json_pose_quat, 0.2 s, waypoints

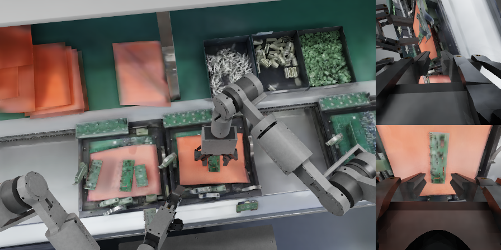R 365 -71 156, -5 0 -100, -10 -99 0, 50. L 276 50 157, 71 -40 -58, -50 29 -82, 21. Camera 18 53 1238, 40 -5 -91, -12 -99 0
{"right": {"position": [0.365, -0.071, 0.156], "rotation": [0.001, 0.998, -0.051, -0.023], "gripper": 0.050}, "left": {"position": [0.276, 0.050, 0.157], "rotation": [0.233, -0.444, 0.768, -0.398], "gripper": 0.021}}

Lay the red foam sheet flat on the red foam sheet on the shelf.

{"right": {"position": [0.364, -0.078, 0.152], "rotation": [0.008, 0.998, -0.051, -0.027], "gripper": 0.052}, "left": {"position": [0.277, 0.050, 0.157], "gripper": 0.024}}
